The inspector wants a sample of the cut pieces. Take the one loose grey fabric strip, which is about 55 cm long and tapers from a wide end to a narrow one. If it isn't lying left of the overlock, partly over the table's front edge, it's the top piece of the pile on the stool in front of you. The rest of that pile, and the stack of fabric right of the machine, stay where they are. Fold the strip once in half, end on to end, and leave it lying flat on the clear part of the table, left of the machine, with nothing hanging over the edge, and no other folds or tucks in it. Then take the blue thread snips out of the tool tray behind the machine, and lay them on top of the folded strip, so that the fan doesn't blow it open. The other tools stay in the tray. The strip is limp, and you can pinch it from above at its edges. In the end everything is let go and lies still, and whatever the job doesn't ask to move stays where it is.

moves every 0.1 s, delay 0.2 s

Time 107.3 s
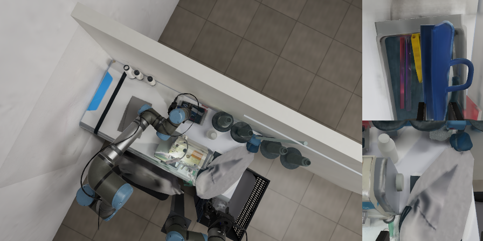C588 R549766154523588542589499454088 L512837275523596517540475588025

hold
L493501503500498500490
L473505510500491500490
L444511518500482500490
L415514523500473500490
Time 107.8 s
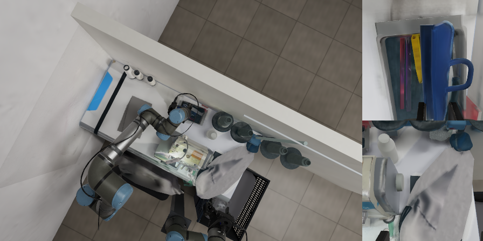C588 R549766154523588542589499454088 L510838276522596517538476589025

L394518521500466501490
L380521514500461501490
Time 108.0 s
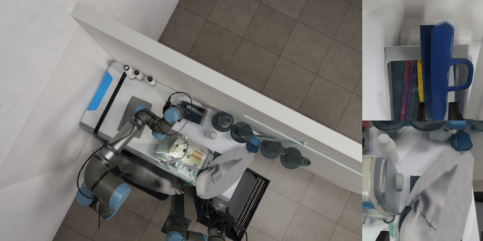C588 R549766154523588542589499454088 L499840279520596519527476593025

L374523504500459500490
L376522493501460500490
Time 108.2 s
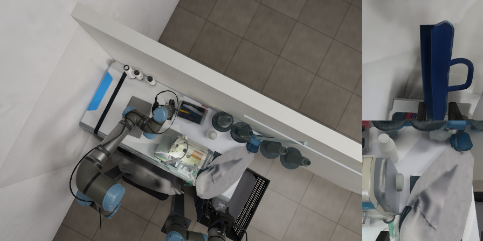C588 R549766154523588542589499454088 L480844283515596523506476597025

L386520483501462500490
L403517477501467500490
